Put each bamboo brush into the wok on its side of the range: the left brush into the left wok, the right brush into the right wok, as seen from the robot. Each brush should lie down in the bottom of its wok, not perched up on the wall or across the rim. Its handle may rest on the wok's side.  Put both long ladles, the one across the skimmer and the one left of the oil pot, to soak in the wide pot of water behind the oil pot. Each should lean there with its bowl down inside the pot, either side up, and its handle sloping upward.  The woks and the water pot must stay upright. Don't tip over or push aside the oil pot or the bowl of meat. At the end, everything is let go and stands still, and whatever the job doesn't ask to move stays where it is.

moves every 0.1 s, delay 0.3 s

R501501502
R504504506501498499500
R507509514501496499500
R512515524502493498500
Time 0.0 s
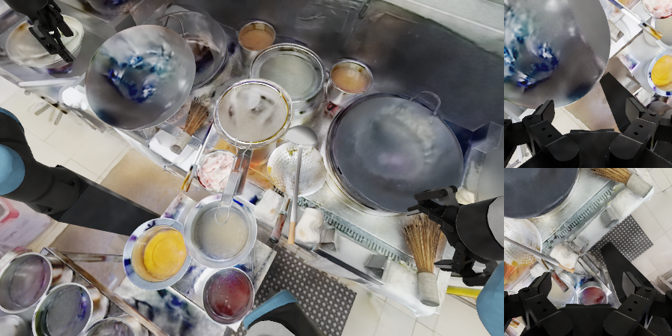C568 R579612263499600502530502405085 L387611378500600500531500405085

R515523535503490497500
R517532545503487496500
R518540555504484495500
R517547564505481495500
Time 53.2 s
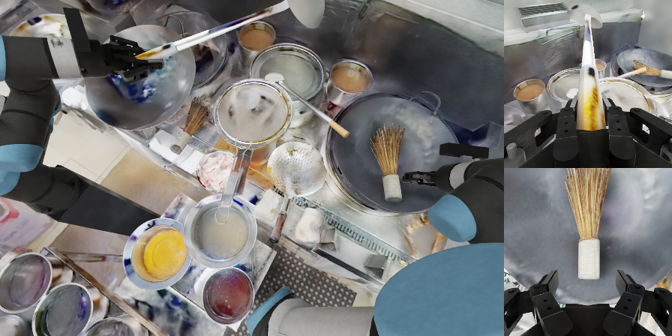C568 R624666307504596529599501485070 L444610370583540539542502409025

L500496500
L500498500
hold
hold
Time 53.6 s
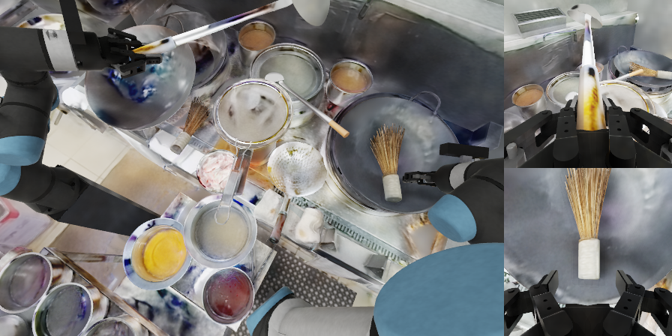C568 R624666307504596529599501485070 L444607371584539537539503408025

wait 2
L502501500
L508501501501501502490
L517503504502503506490
L529505508503506510490
L541508514503509514490
L551512521503513518490
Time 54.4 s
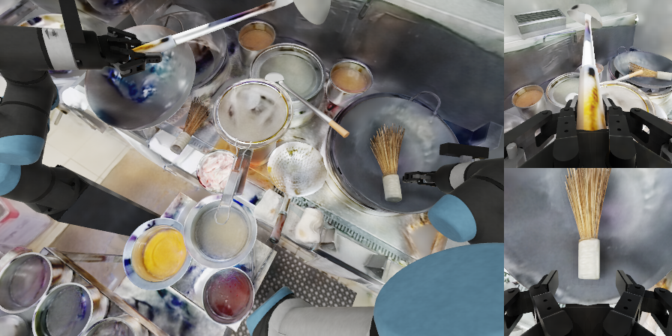C568 R624666307504596529599501485070 L444607371584539537539503408025

L559516530503516521490
L564522539502518523490
L567527550500521523490
L566533560498523523490
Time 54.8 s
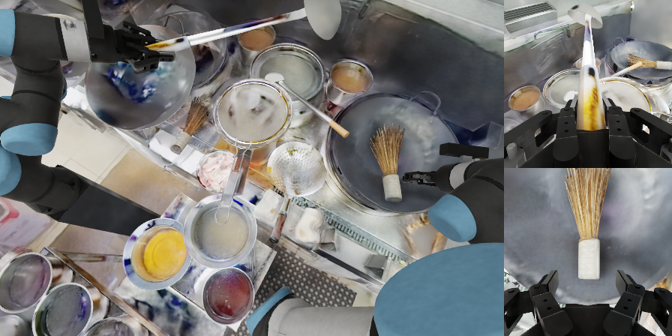C568 R624666307504596529599501485070 L453608373582546533532509406025

L563539572495525521490
L557543582492526518490
L548547593490526515490
L537550602487526510490
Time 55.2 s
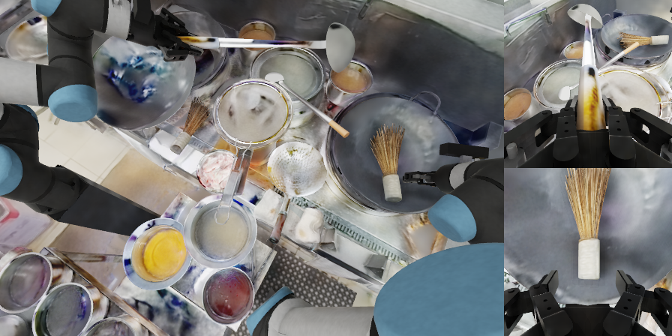C568 R624666307504596529599501485070 L469614384576562520514515402025

L525551610485525506490
L512551616483524500490
L504539590486517498490
L495538592485515494490
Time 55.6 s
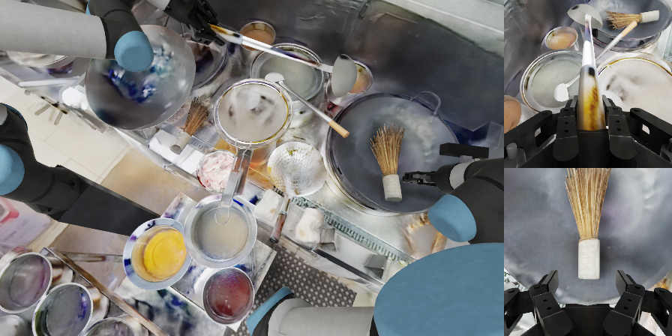C568 R624666307504596529599501485070 L482624405569572500491509401025

L485538595485513491490
L476539603484512487490
L466540609484510483490
L457539609485507481490
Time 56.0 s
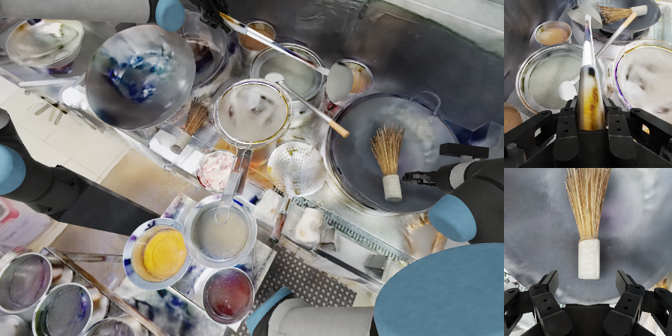C568 R624666307504596529599501485070 L485634429567571480474497403025

L451537604486504479490
L448533596488502479490
L448530585490500480490
L451525572492498482490
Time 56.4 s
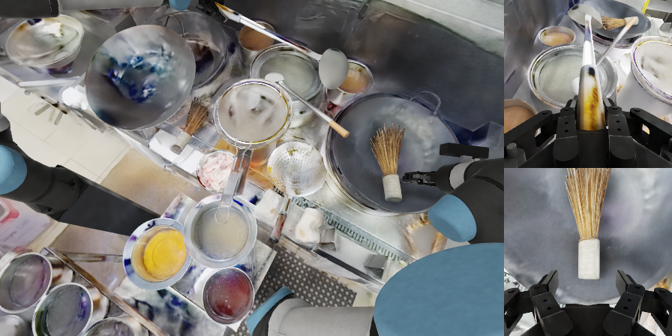C568 R624666307504596529599501485070 L480642451571561466466489407025

L458521558494498485490
L468516542495498489490
L478511527497498493490
L487507515497499496490
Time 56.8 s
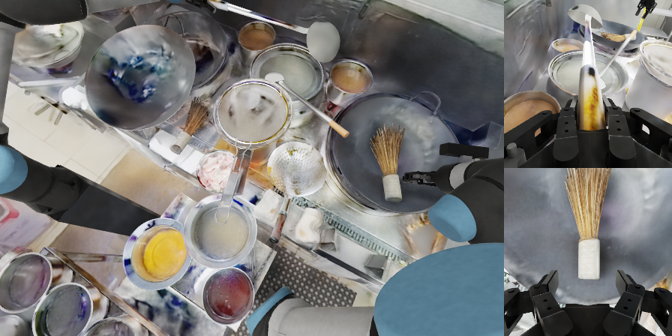C568 R624666307504596529599501485070 L467650475581544460462486409025

L493505508498499497490
L496504504
L497503502
L498503501
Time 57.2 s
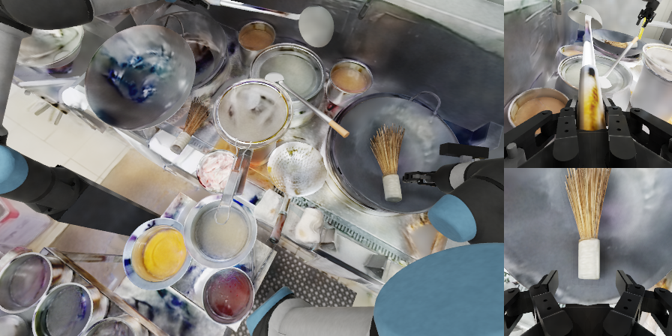C568 R624666307504596529599501485070 L461652483584537460462487408025

L498503501
L499502500
hold
hold
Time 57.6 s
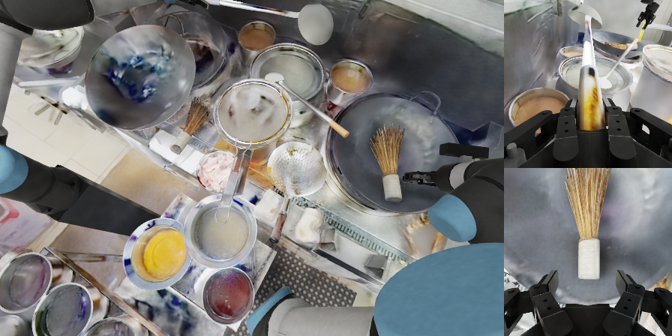C568 R624666307504596529599501485070 L461653483584536460462486408025

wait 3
L500507499501502505490
L501513498502504509490
L501518497502505513490
L501518497502505513490
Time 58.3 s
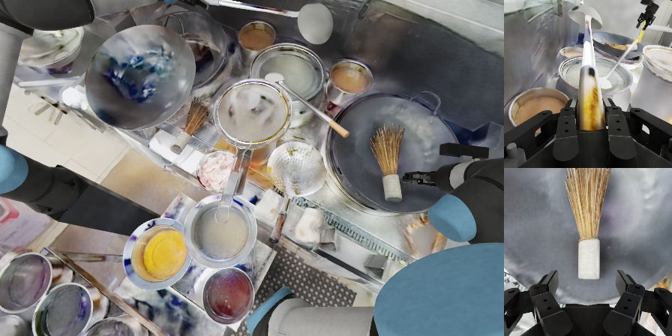C568 R624666307504596529599501485070 L460653484585535460463486408025

L502520497503505513490
L503521497503505513490
L504523497504506513490
L505524497504506513490
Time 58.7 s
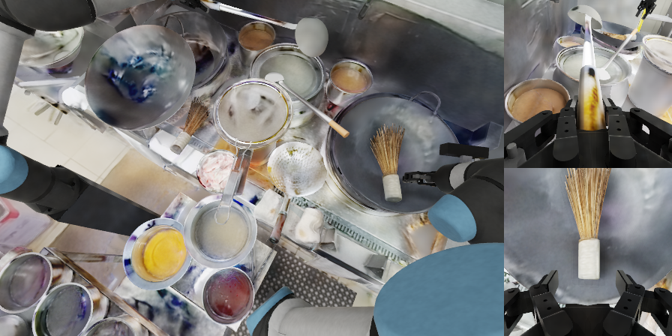C568 R624666307504596529599501485070 L460657483580543458461484409025

L505520497503505511490
L506520498503504510490
L507519498504503509490
L507519499504503509490
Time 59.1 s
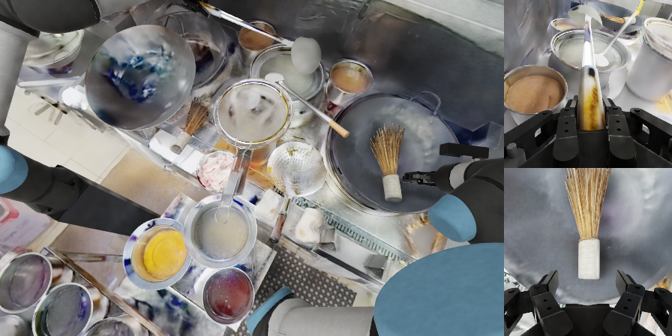C568 R624666307504596529599501485070 L460661483574551456459483410025

L508518499504503509490
L507517499504502508490
L507516499503502507490
L506513499503502506490
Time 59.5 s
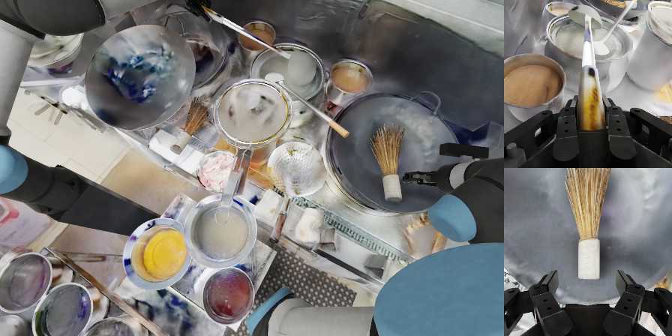C568 R624666307504596529599501485070 L462667482568559456458482411025

L506512499502501505490
L506511500502501504490
L506510500502501504490
L506509500502501504490
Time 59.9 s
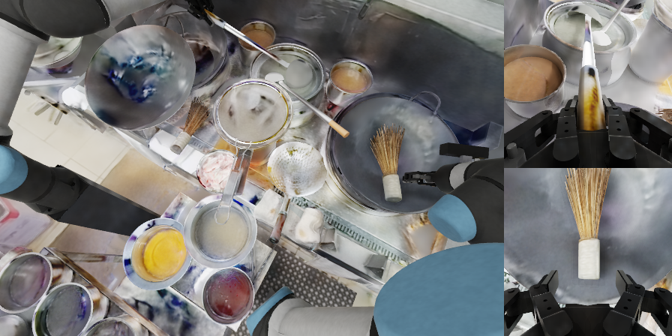C568 R624666307504596529599501485070 L463671482564564456457482411025

L506508500502501503490
L506507500502500503490
L506506500502500503490
L505506500
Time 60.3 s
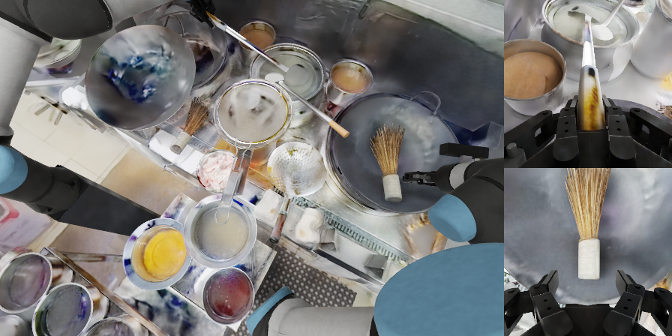C568 R624666307504596529599501485070 L464673482561566457457482411025

L505505500
L504505500
L504505500501500501490
L504504500
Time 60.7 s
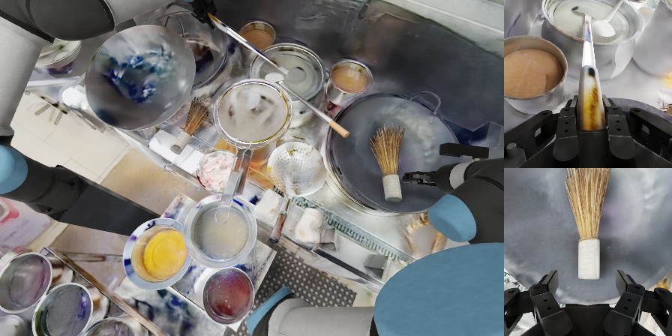C568 R624666307504596529599501485070 L465675482560568458457483411025

L504505500502500502490
L503505499
L503506499
L503506499
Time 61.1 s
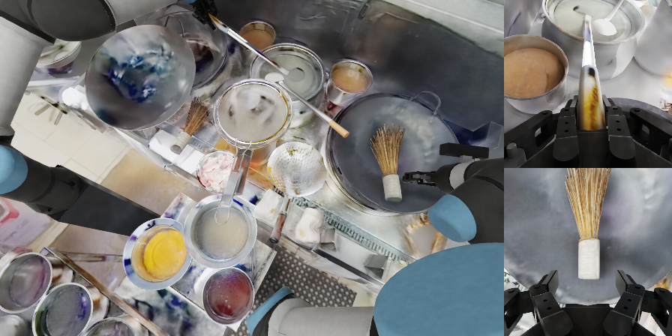C568 R624666307504596529599501485070 L465675482560569458457483411025

L503506499
L503506499501501502490
L503506499
L503506499
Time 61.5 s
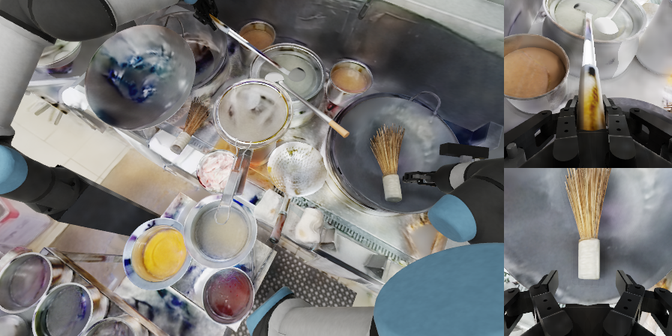C568 R624666307504596529599501485070 L466676483559570459458484411025

L503506499
L502505499
L501505499
L501504499
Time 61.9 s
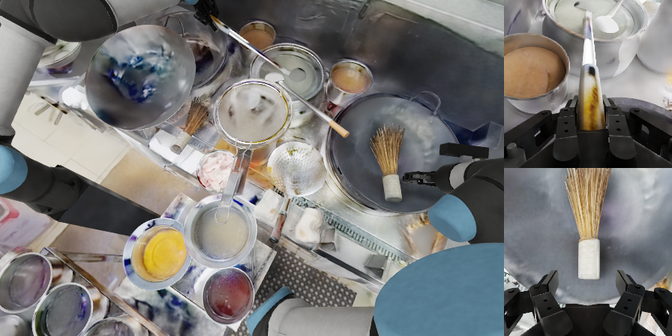C568 R624666307504596529599501485070 L467677483559570460457484411025

L501504499
L501503499
L501502499
hold
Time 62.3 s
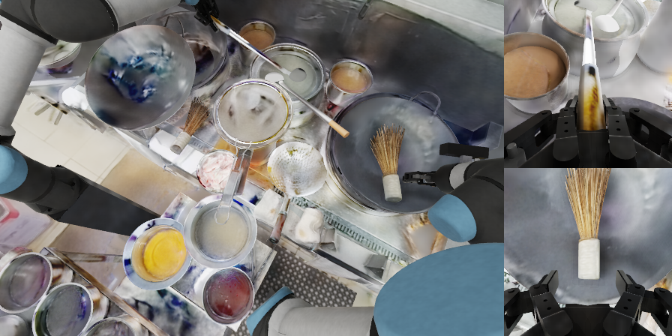C568 R624666307504596529599501485070 L467677483558571460457484411025

hold
hold
hold
hold
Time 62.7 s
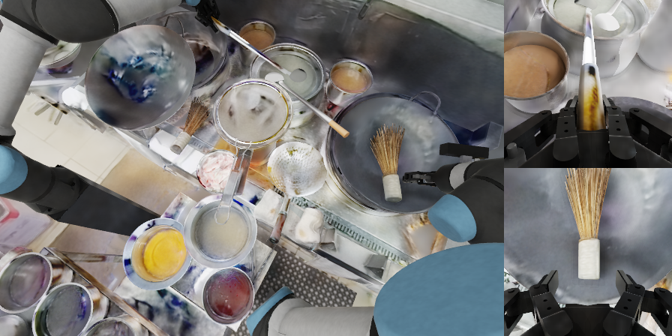C568 R624666307504596529599501485070 L467678482558571459457484411025

L500499500500499500527
L500499500500499500527
L500499500500499500527
L500498501500500500527
L500489501501500500526
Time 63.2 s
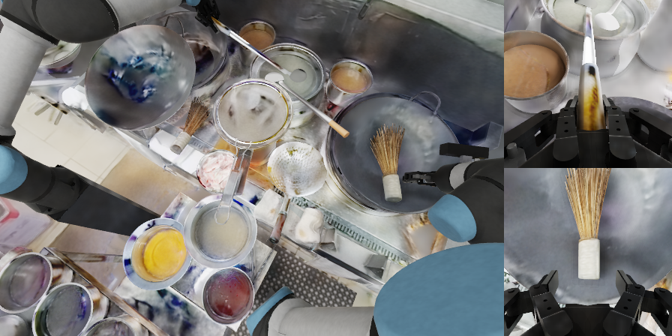C568 R624666307504596529599501485070 L467678482557571459457484411025

L500481501501500500512
L496465498501499500500
L494451495501498501500
L487435488501497501500
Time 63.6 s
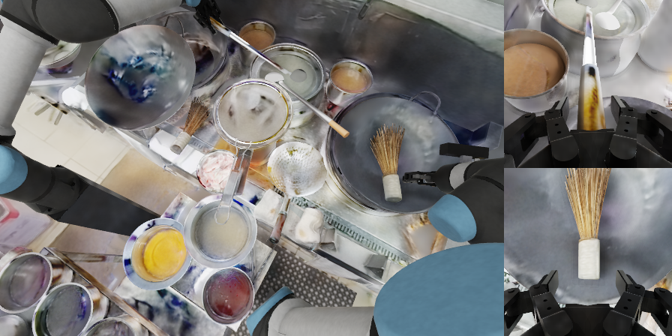C568 R624666307504596529599501485070 L467678482557571460458483411051

L481424481501495502500
L475417474501494502513
L478434478501495502513
L475432476501494502513
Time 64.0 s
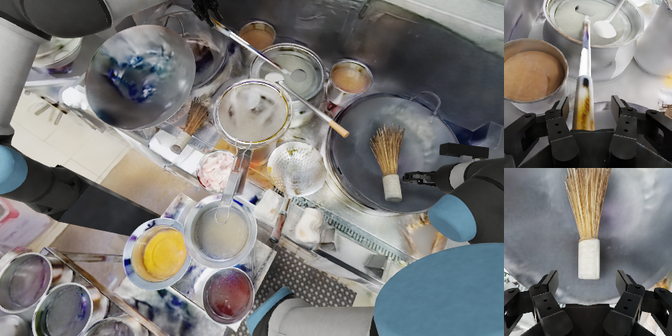C568 R624666307504596529599501485070 L466668481557572461459484410051

L472431473502494502513
L468425469502493502508
L473440474501494502500
L471438471501493502500
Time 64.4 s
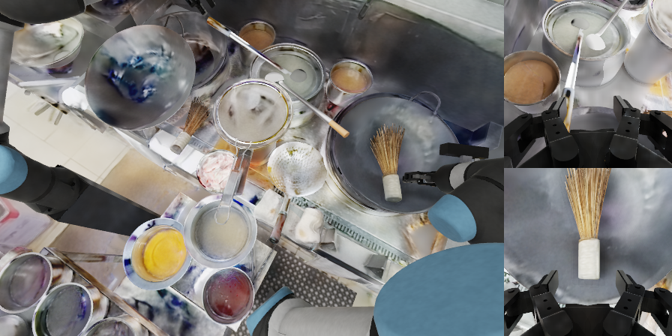C568 R624666307504596529599501485070 L461653476558573463463484409057

L469436469501493502500
L465429465502492503500
L471443472501494502500
L469440469502493502500
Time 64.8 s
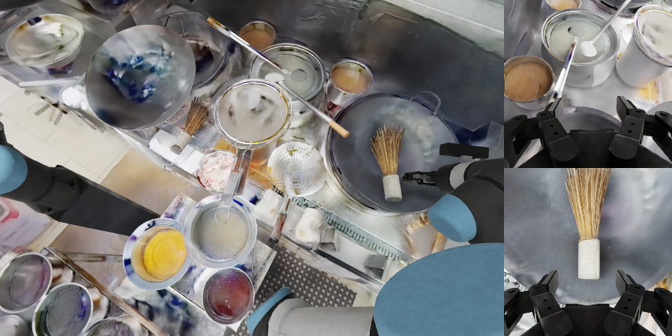C568 R624666307504596529599501485070 L454636468558575468469484406064

L467438466501493502500
L464431462501492503500
L470445469501494502500
L468442467501493503500
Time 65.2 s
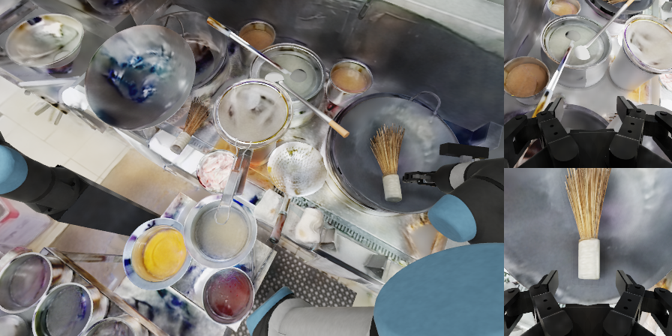C568 R624666307504596529599501485070 L447621461559576472474484405064

L466439465501493503500
L463433461501492503500
L459427457501491503500
L467443466501493503500
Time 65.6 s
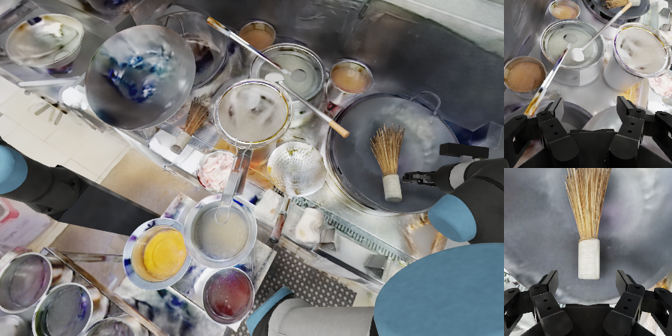C568 R624666307504596529599501485070 L440606453558577476480485403064

L476461476500495502500
L485477486500497501500
L492489493
L495495497
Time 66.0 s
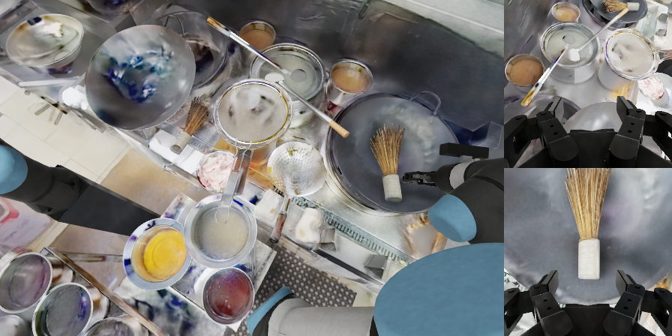C568 R624666307504596529599501485070 L433592444558579480486485402064

L497497499
L498499500
hold
hold
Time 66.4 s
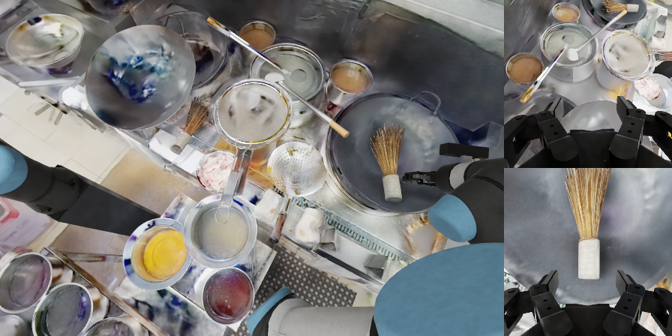C568 R624666307504596529599501485070 L429587441558579481488485402064

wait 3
L501502499
L504506497499499502500
L508513493497498504500
L514522488496497507500
L519531482494495510500
L524540476493494513500
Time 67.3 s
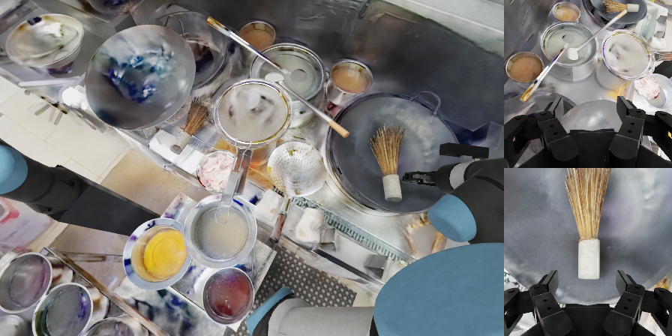C568 R624666307504596529599501485070 L429587441558579481489485402064

L529549470491492515500
L532557463491491518500
L534563457491489521500
L534570451492488523500
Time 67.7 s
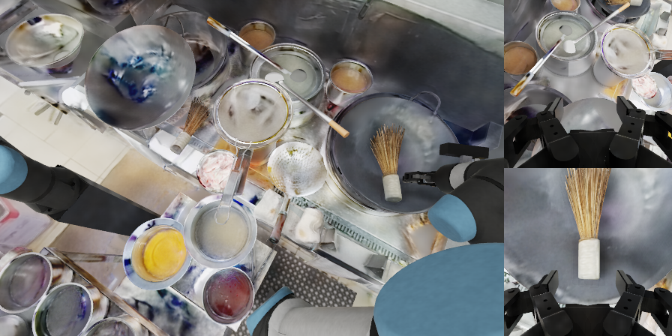C568 R624666307504596529599501485070 L432594437552583480494480402064

L533574446493486525500
L532578440495485527500
L529580436497484529500
L525582432499483530500
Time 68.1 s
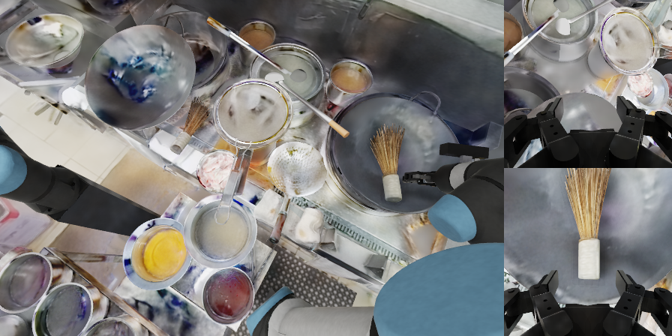C568 R624666307504596529599501485070 L440608427540589477507472404064

L521582429503482530500
L515582428506481530500
L510581427510480529500
L505578428513480528500
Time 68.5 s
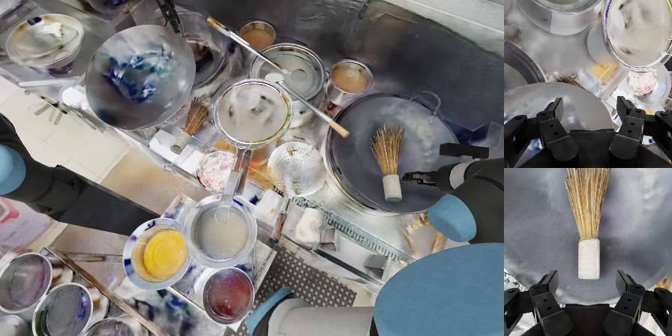C568 R624666307504596529599501485070 L447627413521595477526472407064

L500575429517480526500
L495571432520481524500
L490566435523482521500
L486561439526483518500
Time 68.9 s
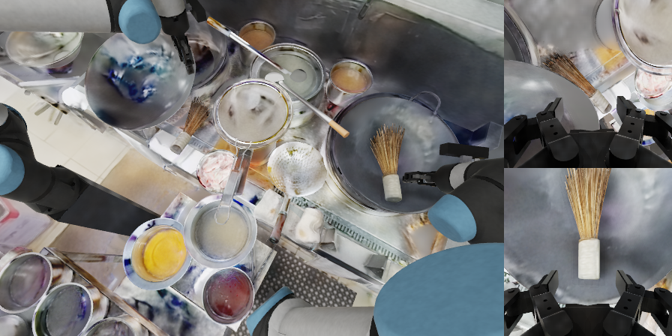C568 R624666307504596529599501485070 L450647395499599485546487412064

L483556444528484515500
L481550449530485511500
L480545454531486508500
L479539459531488504500
